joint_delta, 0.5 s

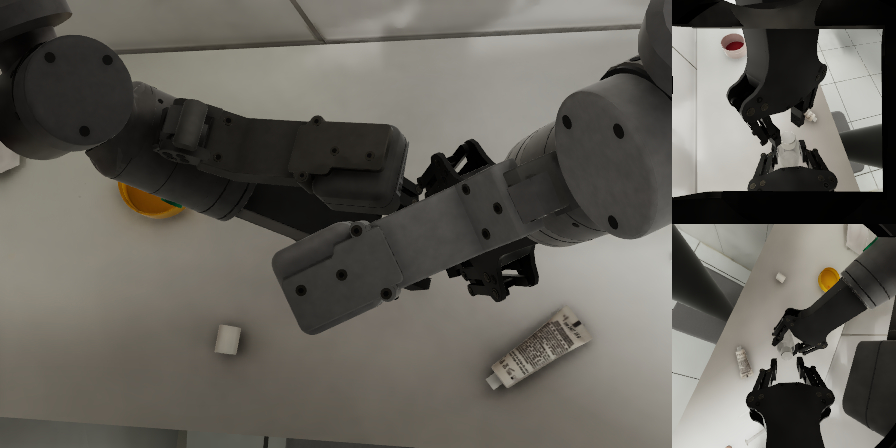R joints 51 66 -66 -127 7 22 61, 286 -92 117, 3 49 -87, 86 43 27, 33. L joints -55 37 77 -108 -35 43 -43, 285 -64 72, -16 -64 -75, -99 15 8, 35. Camera 160 -194 701, 21 28 -94, 7 -96 -27

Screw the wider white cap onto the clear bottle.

R473534509556564358498501 L618531429461475486704465
